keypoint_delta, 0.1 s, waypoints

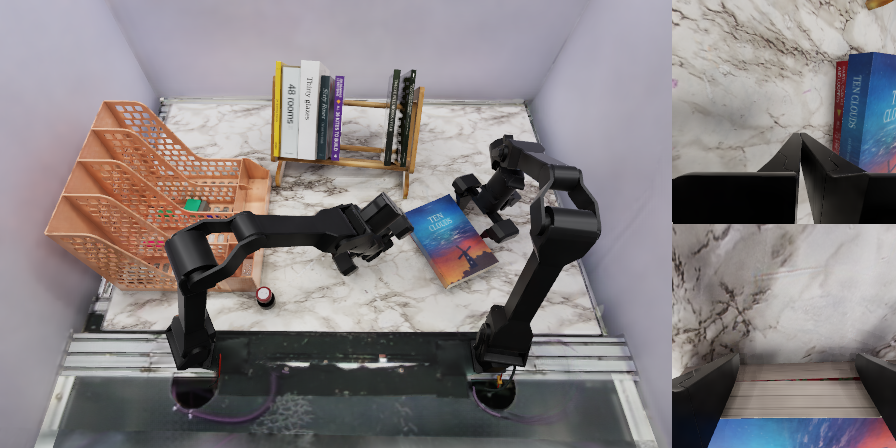R 343 834 484, -17 98 -9, 43 -1 -90, 82. L 114 799 404, 46 83 31, 76 -55 35, 0. Camera 853, 1 87 50, 100 -1 0

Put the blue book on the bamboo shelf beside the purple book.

R470500485501500495494500502 L500499500500501500499501501
